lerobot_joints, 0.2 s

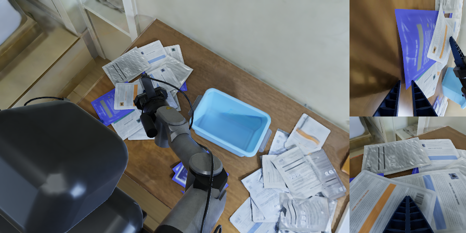R joints -64 -14 90 -59 0 10 -21, 441 182 27, 43 70 -57, 86 -51 3, 0. L joints 34 53 -23 -116 -7 2 -33, 228 241 17, 70 -34 -63, 56 -27 78, 17. Camera 100 -202 1041, 29 21 -93, 59 -81 0
{"right_j1.pos": -64.3, "right_j2.pos": -14.2, "right_j3.pos": 89.8, "right_j4.pos": -59.0, "right_j5.pos": 0.3, "right_j6.pos": 10.1, "right_j7.pos": -21.1, "right_grip.pos": 0, "left_j1.pos": 34.4, "left_j2.pos": 52.5, "left_j3.pos": -23.3, "left_j4.pos": -115.8, "left_j5.pos": -6.5, "left_j6.pos": 1.7, "left_j7.pos": -33.3, "left_grip.pos": 17}

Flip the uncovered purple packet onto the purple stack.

{"right_j1.pos": -64.4, "right_j2.pos": -14.1, "right_j3.pos": 90.2, "right_j4.pos": -59.0, "right_j5.pos": 0.0, "right_j6.pos": 10.4, "right_j7.pos": -21.1, "right_grip.pos": 0, "left_j1.pos": 33.8, "left_j2.pos": 52.8, "left_j3.pos": -23.5, "left_j4.pos": -116.1, "left_j5.pos": -6.2, "left_j6.pos": 2.5, "left_j7.pos": -33.5, "left_grip.pos": 17}
